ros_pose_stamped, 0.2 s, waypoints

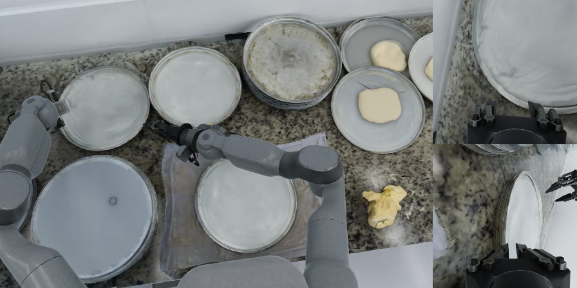R 628 167 62, 50 71 -50, 28 41 87, 15. L 716 475 74, 46 15 -87, -83 -27 -49, 57. Camera 110 -14 1284, 32 -4 -95, -13 -99 0
right_pose: {position: {x: 0.6283, y: 0.1667, z: 0.0623}, orientation: {x: 0.256, y: 0.826, z: 0.478, w: 0.152}}
right_gripper: {position: 0.0153}
left_pose: {position: {x: 0.7161, y: 0.4754, z: 0.0744}, orientation: {x: -0.784, y: 0.568, z: -0.146, w: 0.204}}
left_gripper: {position: 0.0571}

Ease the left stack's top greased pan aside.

right_pose: {position: {x: 0.6292, y: 0.1680, z: 0.0505}, orientation: {x: 0.256, y: 0.827, z: 0.477, w: 0.152}}
right_gripper: {position: 0.0156}
left_pose: {position: {x: 0.7166, y: 0.4764, z: 0.0747}, orientation: {x: -0.784, y: 0.568, z: -0.146, w: 0.205}}
left_gripper: {position: 0.0517}
